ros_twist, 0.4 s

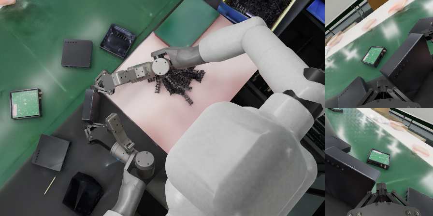R 481 52 90, 53 83 -16, 82 -47 32, 0. L 400 163 100, 95 15 -27, 0 -86 -50, 0. Camera 132 68 1154, 11 -12 -99, -73 -68 0

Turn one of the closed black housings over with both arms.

right_twist: {linear: {x: 0.004, y: -0.006, z: -0.007}, angular: {x: 0.00, y: -0.01, z: -0.01}}
right_gripper: {position: 0.000}
left_twist: {linear: {x: -0.004, y: 0.004, z: -0.006}, angular: {x: -0.01, y: -0.01, z: -0.01}}
left_gripper: {position: 0.000}
